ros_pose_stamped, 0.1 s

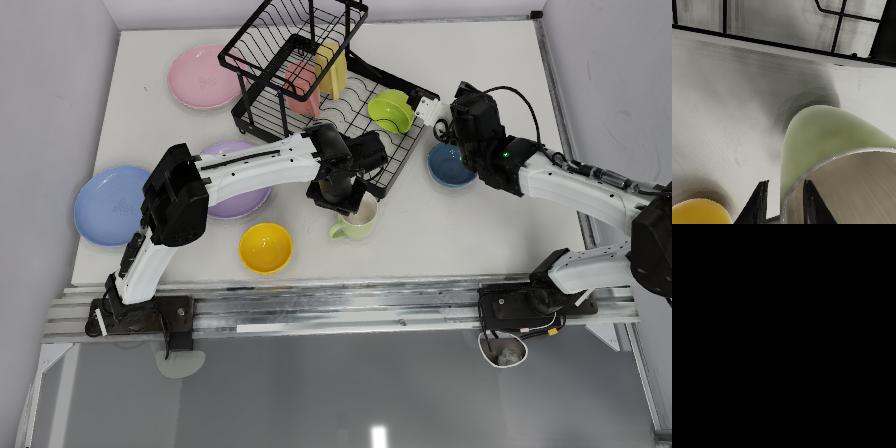R 353 -245 225, 93 -4 -37, -34 30 -89, 49. L 197 -6 91, 9 -6 -99, -41 -91 2, 26. Camera -240 3 1009, 40 0 -92, -4 -100 -2
right_pose: {position: {x: 0.3534, y: -0.2450, z: 0.2253}, orientation: {x: -0.482, y: 0.673, z: -0.345, w: 0.441}}
right_gripper: {position: 0.0494}
left_pose: {position: {x: 0.1973, y: -0.0059, z: 0.0913}, orientation: {x: 0.977, y: -0.207, z: 0.050, w: 0.020}}
left_gripper: {position: 0.0257}

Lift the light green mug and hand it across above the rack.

right_pose: {position: {x: 0.3534, y: -0.2449, z: 0.2253}, orientation: {x: -0.482, y: 0.673, z: -0.345, w: 0.441}}
right_gripper: {position: 0.0497}
left_pose: {position: {x: 0.2019, y: -0.0085, z: 0.0817}, orientation: {x: 0.975, y: -0.216, z: 0.053, w: 0.019}}
left_gripper: {position: 0.0235}
